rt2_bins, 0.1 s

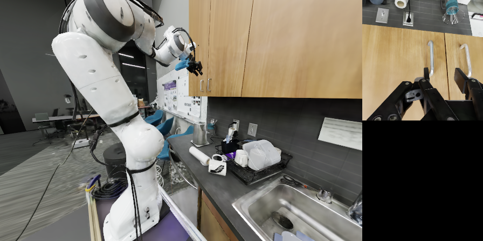R 576 146 680, 77 -13 -63, 17 99 0, 45. Camera -130 -362 528, 68 69 -25, 71 -70 -2

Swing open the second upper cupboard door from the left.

0 128 128 128 128 128 128 124
